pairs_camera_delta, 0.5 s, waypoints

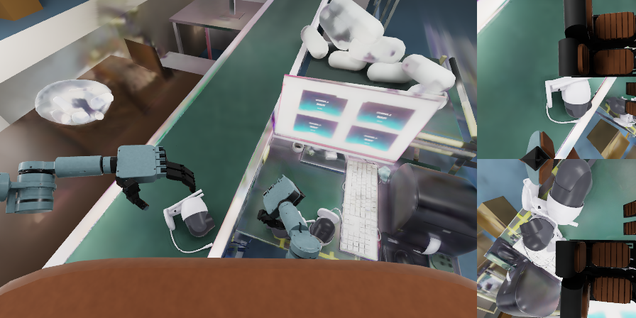R 166 181 769, 64 66 40, -18 62 -76, 117, tips -79 -52 121, -112 -183 108, -87 -196 104, -14 -81 61, 5 -91 52. L -221 101 645, -14 74 66, 78 -33 54, 119, tips -78 57 118, -107 190 104, -82 202 100, -12 82 61, 8 91 52. Base. Camera 870, -1 -62 -79

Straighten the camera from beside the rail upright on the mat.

R: position x=-3 y=+7 z=+8 grip=+1 thumb thumb_x=-1 thumb_y=+0 thumb_z=+0 index index_x=+0 index_y=+0 index_z=+0 middle middle_x=+0 middle_y=+0 middle_z=+0 ring ring_x=+0 ring_y=+0 ring_z=+1 little little_x=+0 little_y=+0 little_z=+0 | L: position x=+0 y=+0 z=+0 rotation rx=+0.2 ry=-0.1 rz=+0.3 grip=-1 thumb thumb_x=+0 thumb_y=-1 thumb_z=+0 index index_x=+0 index_y=-1 index_z=+0 middle middle_x=+0 middle_y=-1 middle_z=+0 ring ring_x=+0 ring_y=+0 ring_z=+0 little little_x=+0 little_y=+0 little_z=+1 | base forward=+0 left=+0 turn_left=+0.0
